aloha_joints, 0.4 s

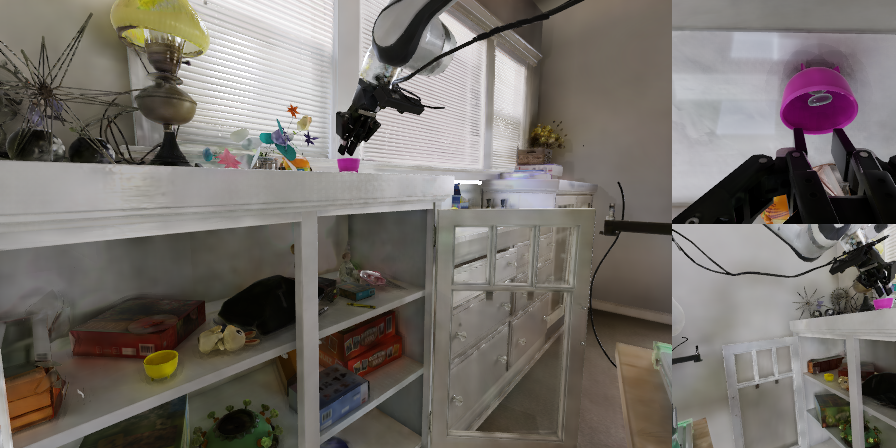R joints -36 1 27 -115 -1 151 1, 684 -116 59, 55 -9 -83, 17 99 0, 25. Camera 193 559 -35, 61 -78 -11, -79 -61 -1
[-0.630, 0.020, 0.463, -2.013, -0.009, 2.636, 0.019, 0.29]

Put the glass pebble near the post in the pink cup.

[-0.629, -0.008, 0.460, -1.993, 0.024, 2.573, -0.008, 0.29]
